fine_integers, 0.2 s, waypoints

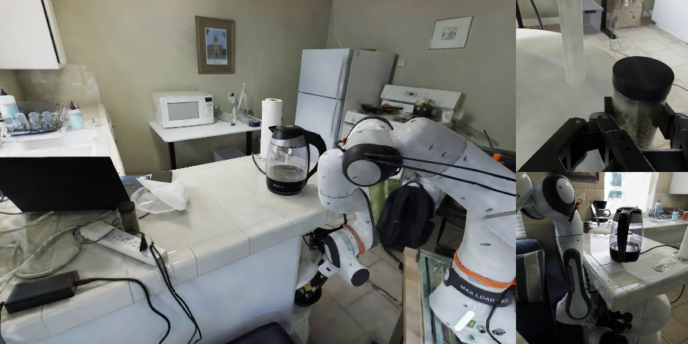R 464 -244 310, 61 -73 -29, -77 -64 1, 43. Camera 263 686 1044, 44 -80 -42, -87 -50 3
46434,-24404,30953,19821,-9156,14610,4334

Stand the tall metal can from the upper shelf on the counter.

46203,-24082,32157,19853,-9238,14580,299
